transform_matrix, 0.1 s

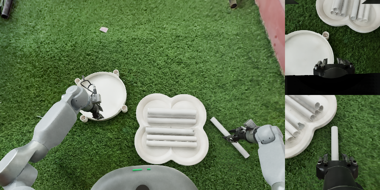R 388 -481 21, 22 24 -95, 61 -79 -6, 55. L 491 230 91, 4 -19 -98, -98 -22 0, 40. Camera 147 -1 1211, 38 0 -92, 0 -100 -1
right matrix: 0.761 0.611 0.218 0.388 0.565 -0.789 0.240 -0.481 0.319 -0.060 -0.946 0.021; gripper: 0.055
left matrix: 0.214 -0.976 0.042 0.491 -0.956 -0.218 -0.195 0.230 0.199 0.002 -0.980 0.091; gripper: 0.040

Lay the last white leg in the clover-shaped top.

right matrix: 0.760 0.612 0.218 0.389 0.566 -0.789 0.241 -0.481 0.319 -0.060 -0.946 0.021; gripper: 0.052
left matrix: 0.214 -0.976 0.042 0.491 -0.956 -0.218 -0.196 0.230 0.200 0.002 -0.980 0.091; gripper: 0.041
